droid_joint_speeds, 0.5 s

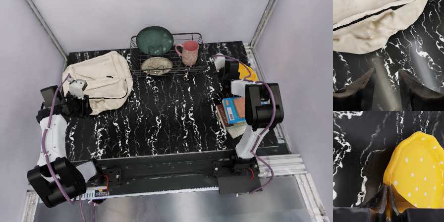R joints -1 103 54 13 4 -31, 465 -344 70, 81 -9 -58, 24 -85 46, 3. L joints 19 64 48 -37 27 30, 279 341 147, 67 -25 -70, -35 -94 0, 33. Camera -188 -5 932, 48 -1 -88, -7 -100 -2

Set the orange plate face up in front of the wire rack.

[0.01, -0.03, 0.01, -0.04, 0.00, 0.00, 1.00, 0.00, 0.00, 0.00, 0.00, 0.00, 0.00, 0.62]
